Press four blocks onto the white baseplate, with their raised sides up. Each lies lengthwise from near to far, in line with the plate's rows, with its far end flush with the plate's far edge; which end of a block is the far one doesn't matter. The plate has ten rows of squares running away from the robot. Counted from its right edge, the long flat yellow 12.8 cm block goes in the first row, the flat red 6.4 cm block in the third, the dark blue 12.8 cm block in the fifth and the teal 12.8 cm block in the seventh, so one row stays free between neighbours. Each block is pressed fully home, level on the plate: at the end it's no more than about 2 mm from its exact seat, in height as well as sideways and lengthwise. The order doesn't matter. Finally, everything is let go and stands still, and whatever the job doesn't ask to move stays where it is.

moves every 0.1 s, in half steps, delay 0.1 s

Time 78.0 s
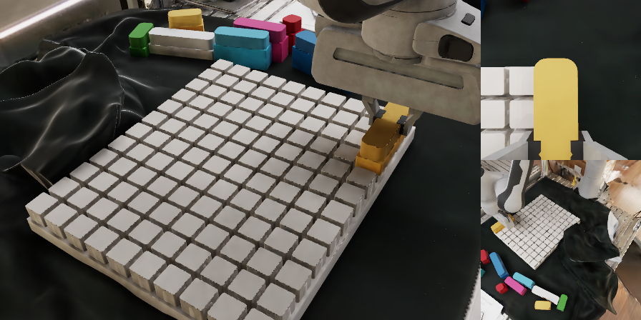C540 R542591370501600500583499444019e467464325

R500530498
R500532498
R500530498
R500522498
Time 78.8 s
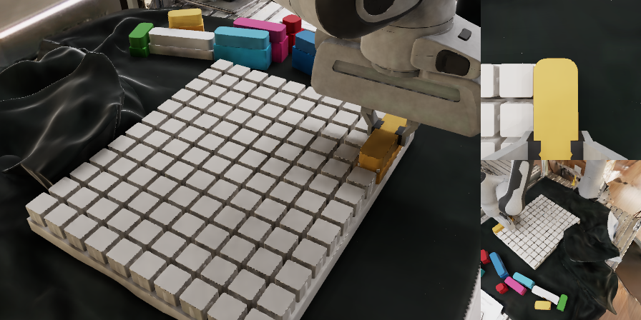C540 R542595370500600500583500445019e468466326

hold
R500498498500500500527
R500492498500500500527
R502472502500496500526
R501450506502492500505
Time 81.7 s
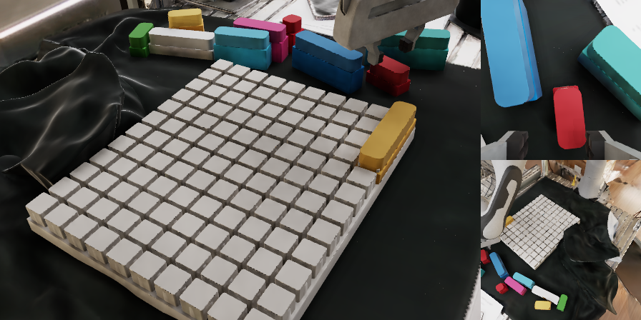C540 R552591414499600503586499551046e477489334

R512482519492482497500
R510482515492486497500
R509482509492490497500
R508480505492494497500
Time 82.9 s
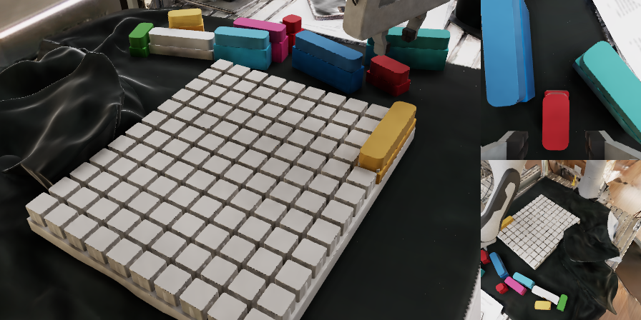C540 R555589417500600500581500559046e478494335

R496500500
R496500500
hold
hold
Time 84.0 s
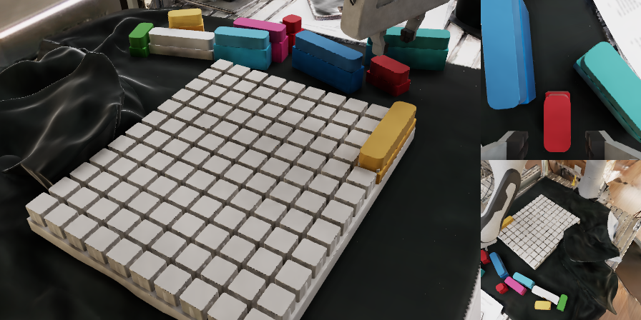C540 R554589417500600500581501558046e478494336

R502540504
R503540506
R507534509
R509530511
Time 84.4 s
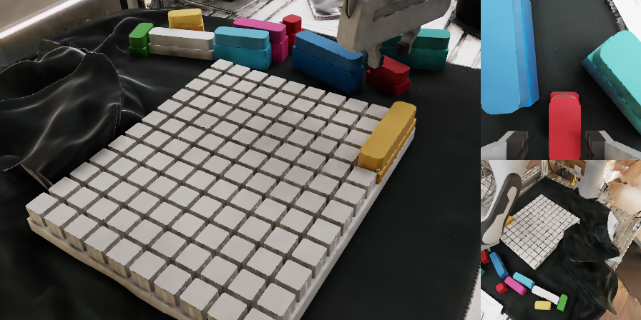C540 R553594416498600498581503558046e478496336

R511530511504500496500
R513524511504500496500
R513524511505500494500
R515524514505500494500
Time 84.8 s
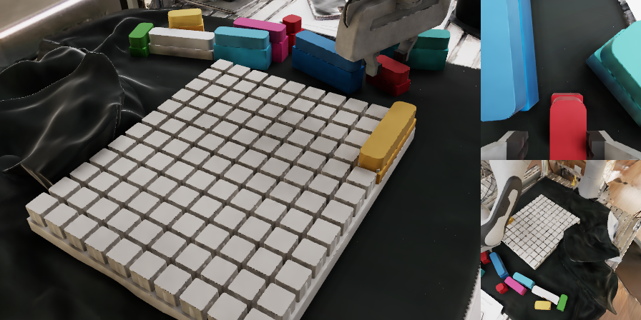C540 R552597416498600498581503558046e479497336

R515522514504500496500
R513518513
R515514514
R515512514504500496500
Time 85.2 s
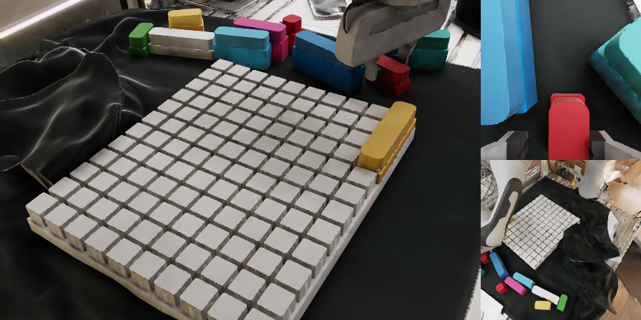C540 R552599415498600498581503558046e479498336

R515510514504500496500
R513510513504500496500
R511510511
R509508509
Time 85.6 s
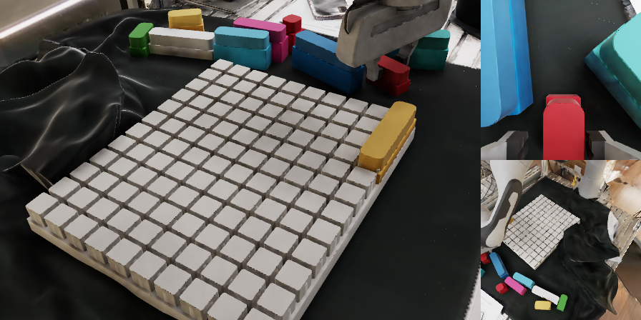C540 R553599416499600499581502558046e479499337

R506504505
R502500502
R500498500
hold
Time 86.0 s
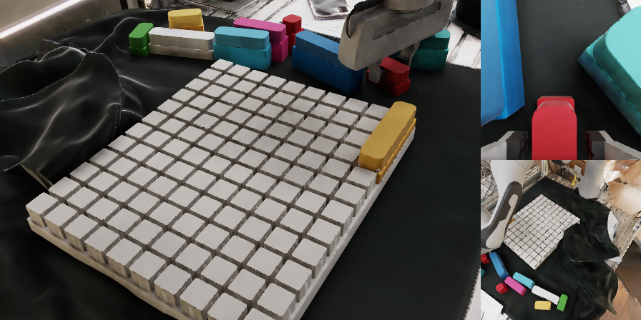C540 R554601417500600500581500558046e479501337

hold
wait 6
R498498498500500500460
R498498498500500500460
R498498498500500500471
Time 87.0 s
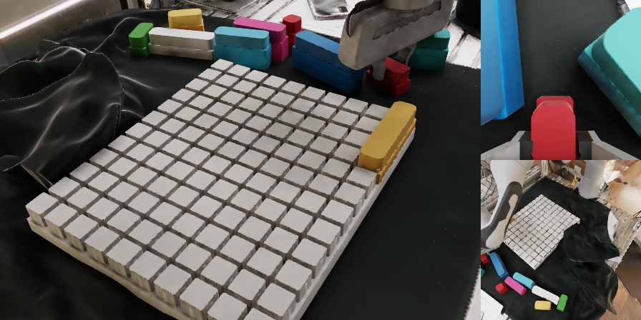C540 R554600417500600500581500558029e479501337

R498498498500500500482
R498498498500500500481
R498498498500500500481
R496474498500506500490
R496450498500512500490
R492426495500528500490
R489410491500542502490
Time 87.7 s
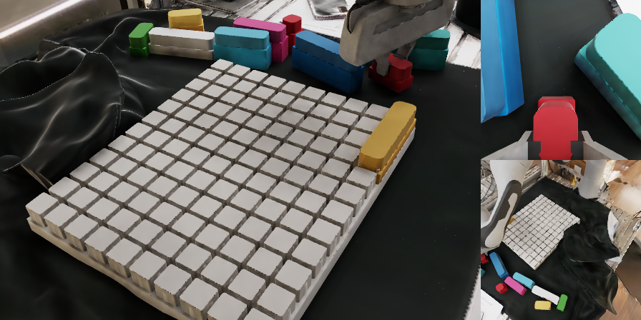C540 R555599417500600500582499557019e479500337

R478406477498552504490
R468410464497556506490
R457422449497558506490
R447434436497558506490
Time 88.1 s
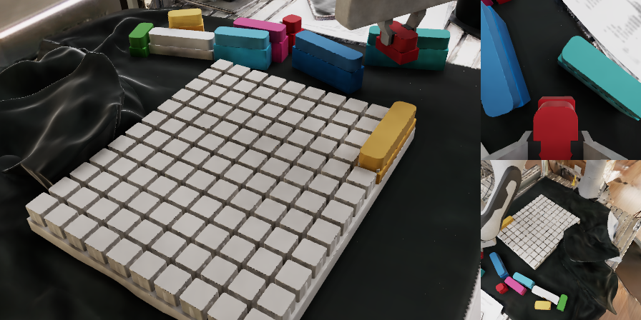C540 R555585416503600501594497535019e476489335

R438452425499560506490
R434466420502560504490
R431482416502560504490
R429490414502560504490
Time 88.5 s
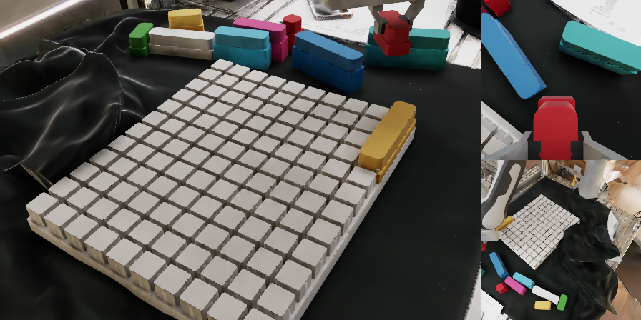C540 R550578408502600500599498511019e472477332

R429498416502558504490
R431502418502558502490
R446500442502542502490
R451508452502540502490
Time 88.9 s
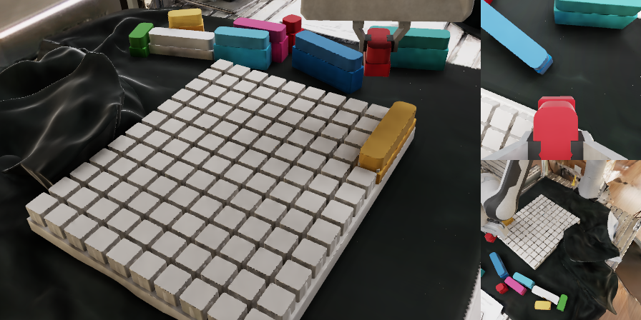C540 R542579395501600499598499479019e466466328

R456514461504538500490
R462518466504536500490
R470514477502526500490
R477514485502524502490
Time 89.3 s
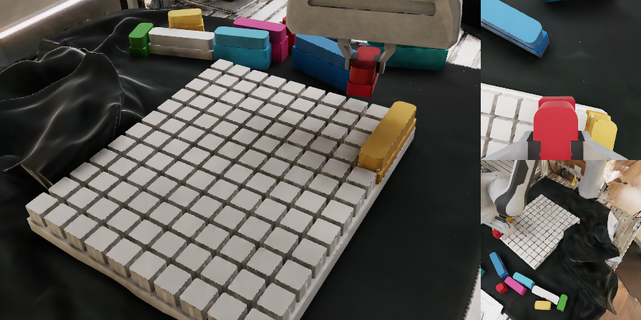C540 R537582388501600499593499463019e464463326

R482514496502522502490
R486516500504520500490
R490516503504518500490
R492518503502518500490
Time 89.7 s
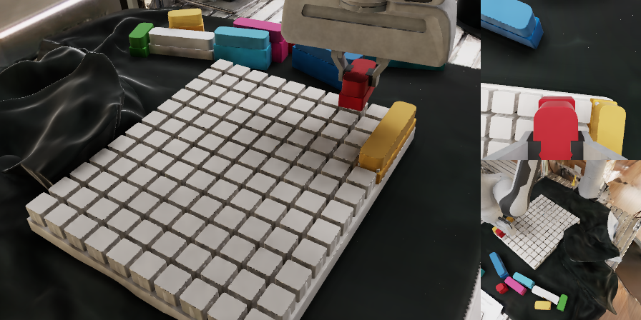C540 R535584386500600499589499455019e463462326

R492520503502516500490
R493522505502516500490
R495522508502514500490
R497518510502510500490
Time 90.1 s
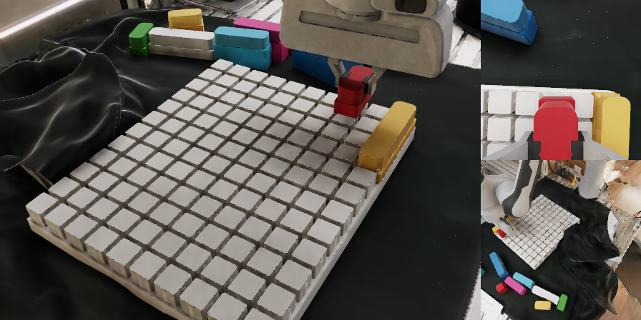C540 R534586385500600499586499449019e463462326

R499514512502508500490
R501512512
R501510512
R501510512
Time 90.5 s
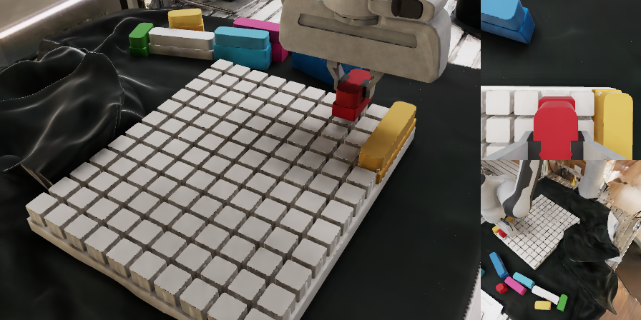C540 R533587384500600499584499446019e463462327

R501510512
R503508510
R505504509
R507502507
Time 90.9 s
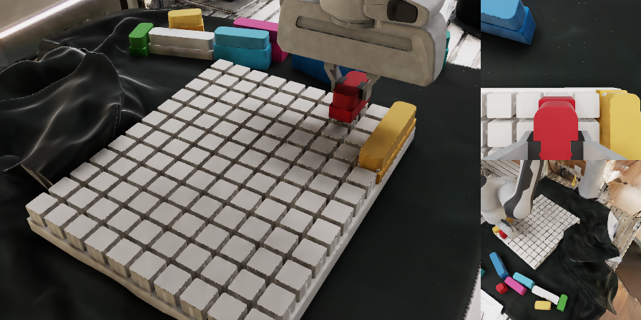C540 R533588385500600500583500445019e462463328

R508498505
R504498502
hold
hold
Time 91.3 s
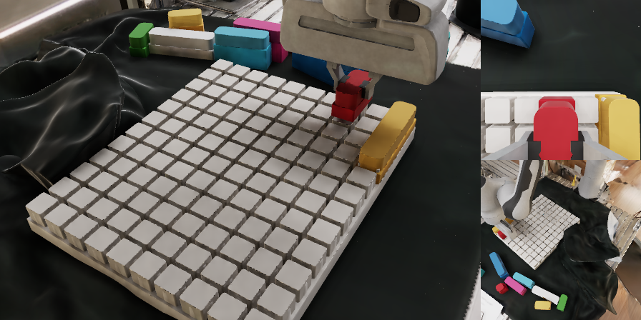C540 R534588386501600500583499444019e463464328

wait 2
R498506500
R498512500
R498512500
R498512500
R500512502
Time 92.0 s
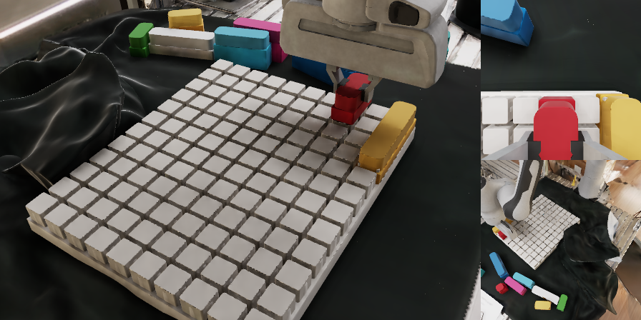C540 R534589386500600500583499444019e463464328

R500514502
R500516504
R500512504
R502508504
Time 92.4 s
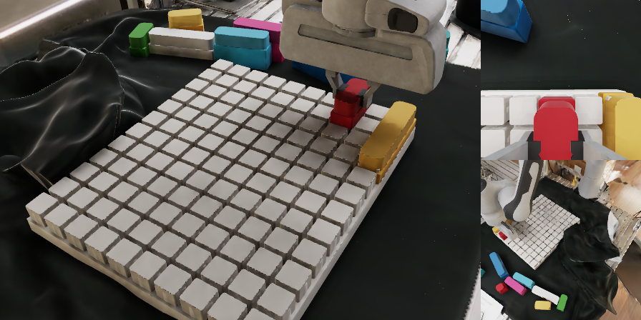C540 R533591385500600499583500444019e463465329

R500506504
R500506504
R500506504
R500506504
R500506504
R500504502
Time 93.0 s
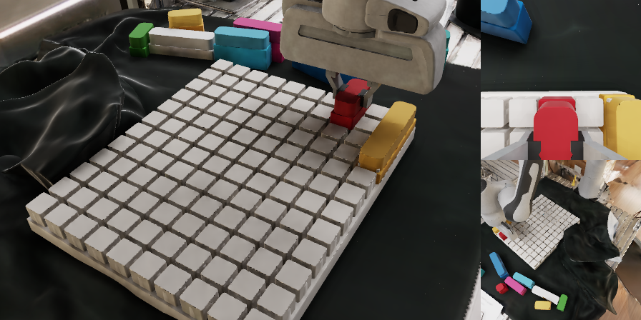C540 R533591386500600499583499444019e464465329

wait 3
R500504500
R500506500
R500510500
R500514500
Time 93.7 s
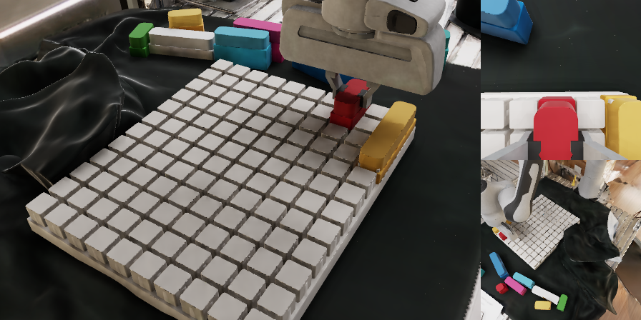C540 R533592386500600500583500444019e464466329

R500518500
R500518500
R500514500
R500510500
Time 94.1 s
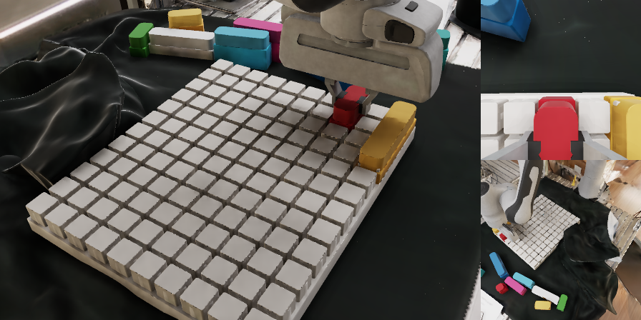C540 R533595386501600500583499444019e465467330

R500506500
R500504500
hold
hold
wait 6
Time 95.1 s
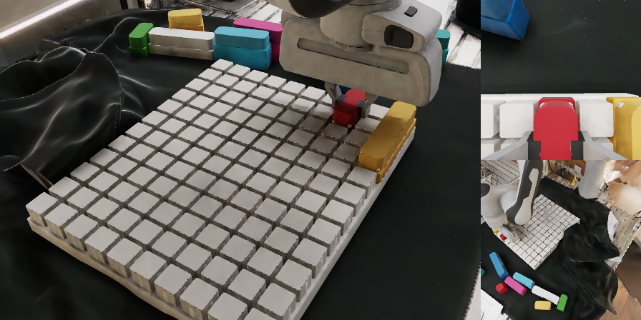C540 R533596386501600500583500444019e465468330

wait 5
R500498498500500502528
R500494498500500502528
R500472500500496502526
R500446500500490500505
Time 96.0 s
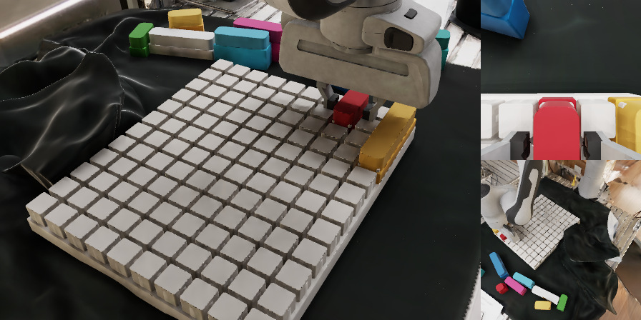C540 R533596386500600500583500445044e465468330

R501428512500476500500
R496418520498462502500
R493420531498452502500
R492428537496448500500
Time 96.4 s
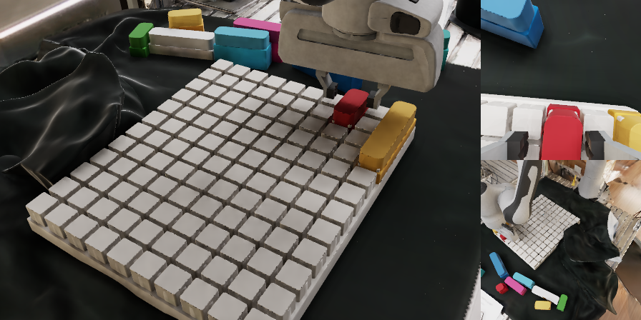C540 R534592389500600502589501455045e465467330

R493442542496446500500
R495454544494444499500
R497462546494444497500
R501470548494444497500
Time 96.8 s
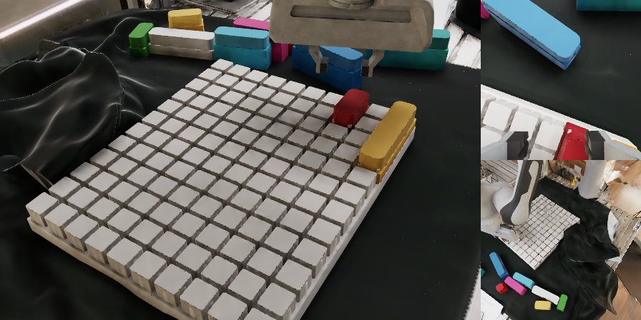C540 R532586398499600502598501481045e465466329

R504478551494444497500
R506484553494444497500
R508486553494444497500
R508486553494444495500
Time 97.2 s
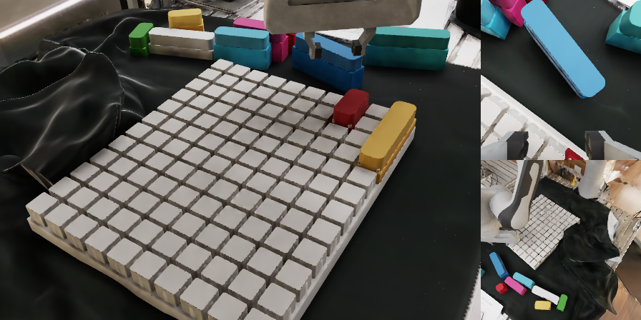C540 R531585406499600503600501509045e466469331

R510486555494444495500
R510484555494444495500
R510484537494460495500
R510484535494464495500
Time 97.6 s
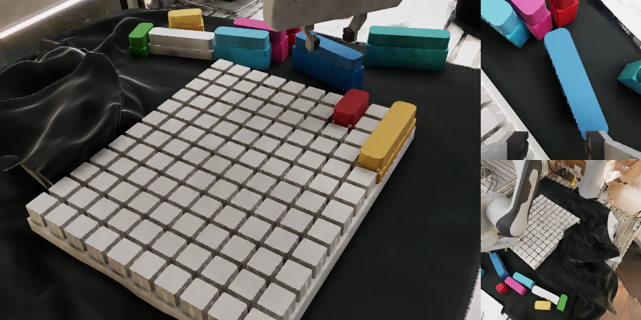C540 R530585415498600503594501535045e468474333

R511484531492466495500
R511484531492466495500
R510482521494474495500
R510484519494478495500
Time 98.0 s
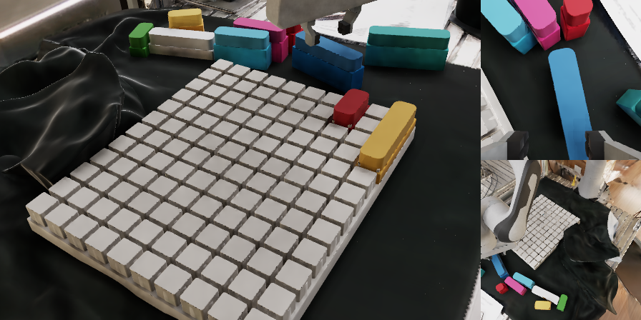C540 R530586421498600502587500550045e469478335

R510484515494480495500
R508482515492480495500
R508482515492480495500
R506482515494480495500
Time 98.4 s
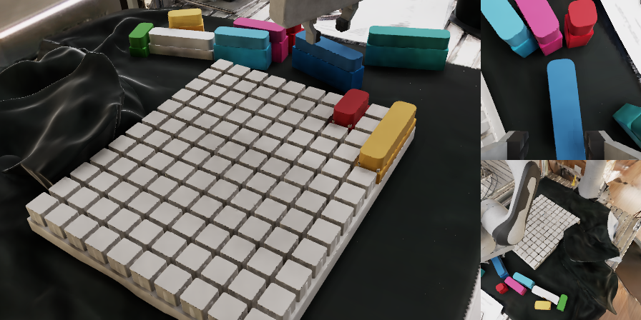C540 R530586423498600503583500556045e470480336

R506482515494480495500
R507482509494484495500
R508482503493490493500
R508480499493492493500
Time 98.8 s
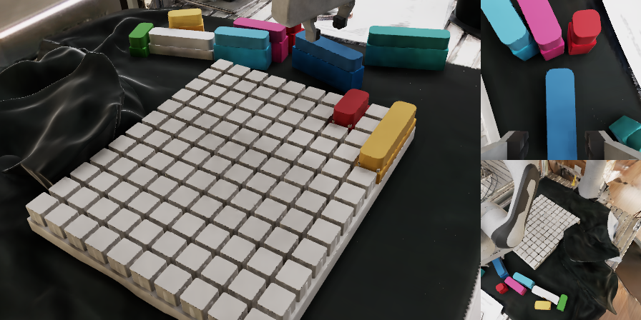C540 R530587426497600503578500563045e470482337

R508478497492494495500
R506478497492496495500
R506478497494496495500
R504480496494498495500
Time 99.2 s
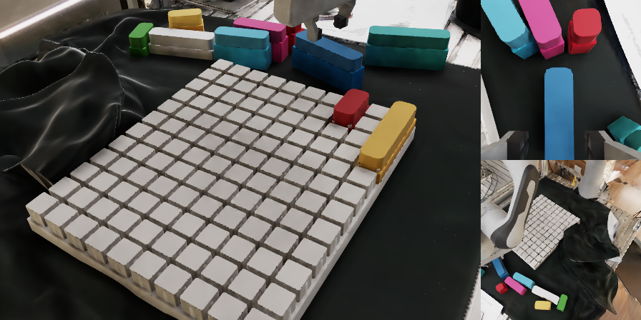C540 R531586426498600501576500565045e470483337

R500486496
R498490496
R496492496
R496494496
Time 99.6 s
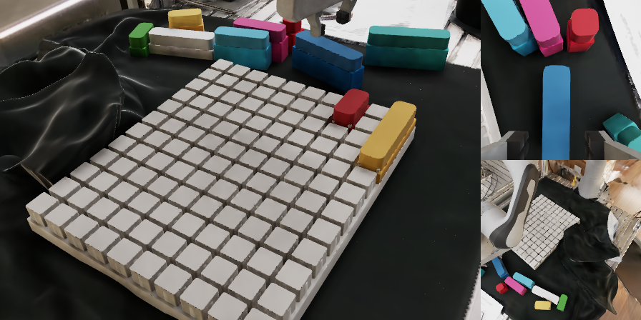C540 R532585426500600500575501566045e470483337

R496494498
R496496498
R496498498
R496500496
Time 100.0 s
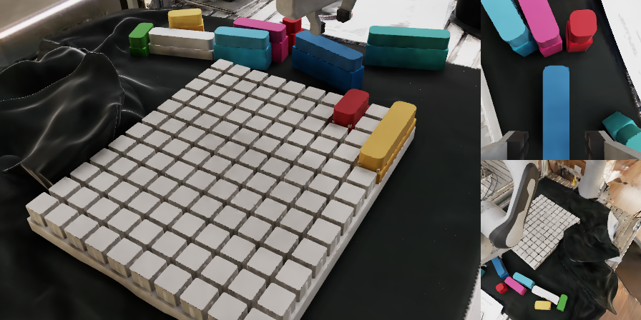C540 R532584426500600500576501565045e470483337

R496500496
R496502496
R496500498
hold
hold
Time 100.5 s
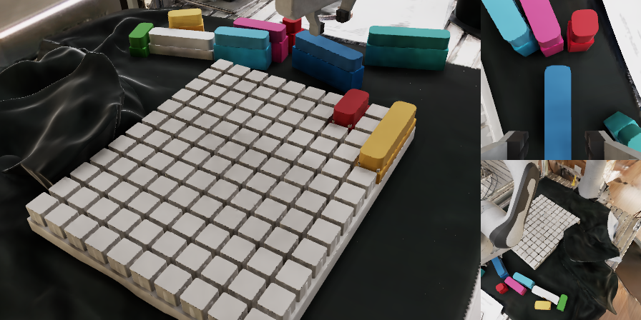C540 R531584426499600499576501565045e470482337

hold
hold
hold
R500526502
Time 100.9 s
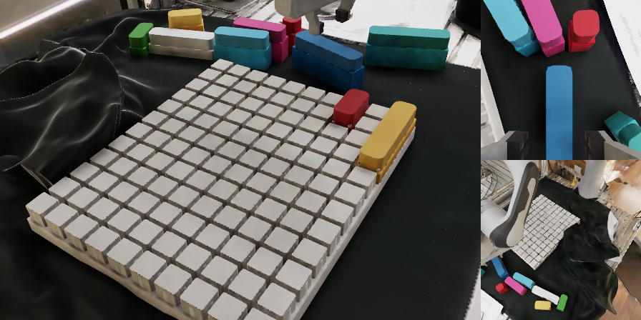C540 R531584426499600499576501565045e470482337

R500544504
R502546504
R505554509
R509556511
R511554511
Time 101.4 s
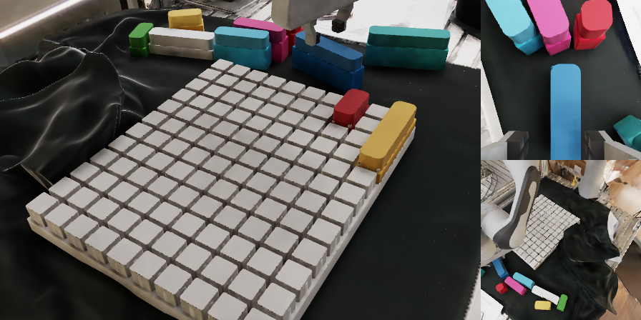C540 R530589425499600498576502565045e470483338

R513550511
R515544514
R515538514
R516534516
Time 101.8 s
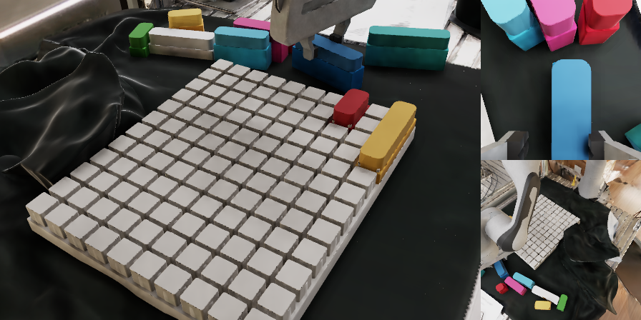C540 R529593424498600498576503565045e471486338

R516532516
R518534516
R518532516
R518526518
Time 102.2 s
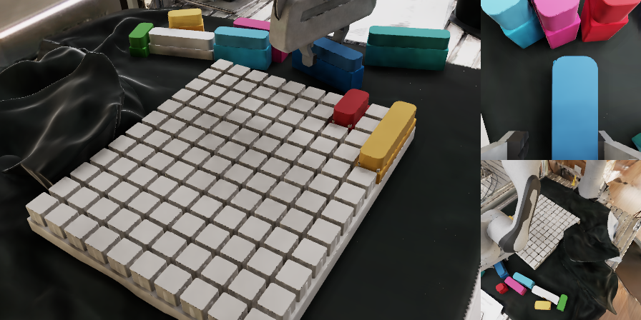C540 R529596424498600498576503565045e471487339

R520522518
R518520518
R518520516
R518518516
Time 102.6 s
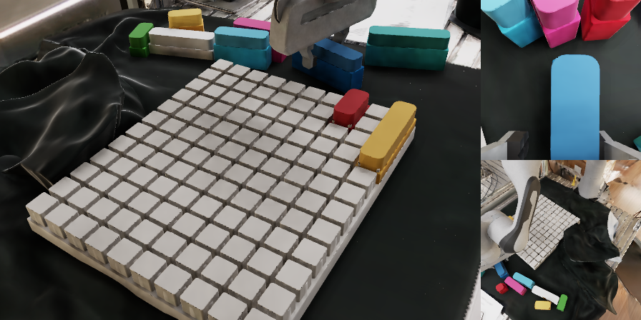C540 R529597424498600498576502565045e472488339

R516518516
R513518511
R507518507
R502518502
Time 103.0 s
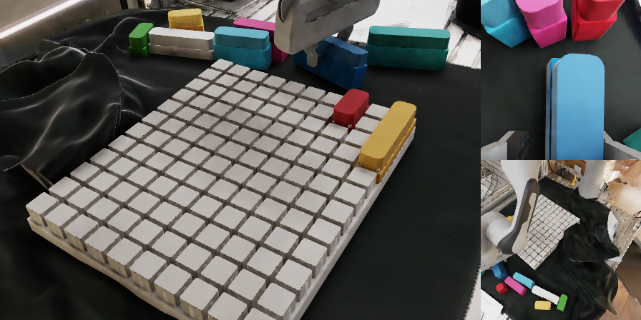C540 R531597426500600499576501565045e472490340

R500516500
R496516498
R496514496
R494514495
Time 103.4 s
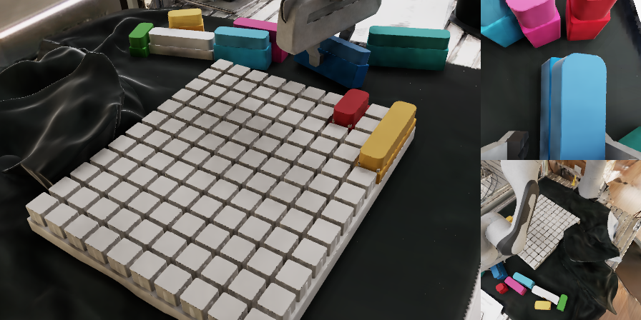C540 R532598427500600500576500565045e472491340

R495514493
R493514493
R493514493
R493514493
R493514493
R493508493
R493502493
R493498493
R493496493
R493492493
R493488493
R493484493
R493480493
R493480493
R493480493
R493480493
R493480493
R493480493
R493480493
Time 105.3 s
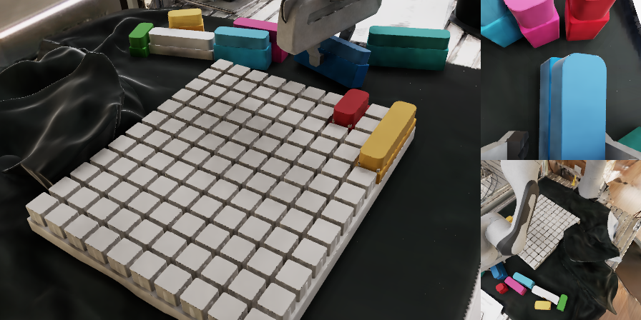C540 R532598427500600500576500565045e472491340

R495482493
R495486493
R497492494
R498498496
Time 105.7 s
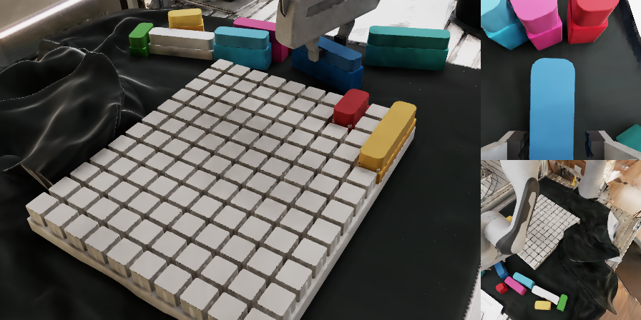C540 R531595427500600499576500565045e472489340

hold
hold
hold
hold
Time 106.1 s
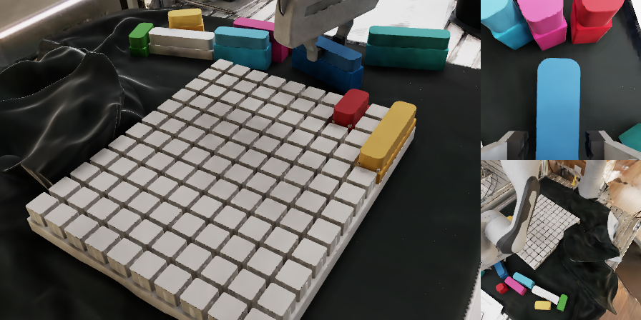C540 R531595426500600499576501565045e471488339

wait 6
R500502504
R500502504
R500506504502502500511
R498512504502504500511
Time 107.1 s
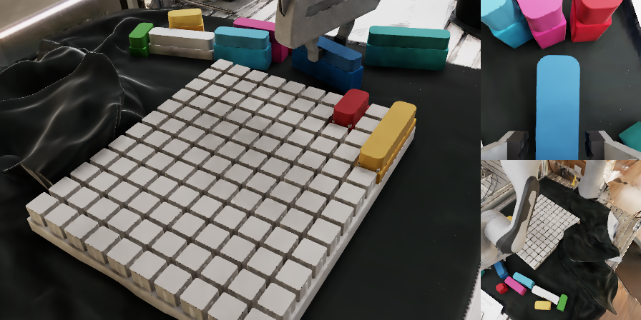C540 R531595426500600499576501565045e471488339

R498518504502504500506
R498524504
R498528504
R500530504
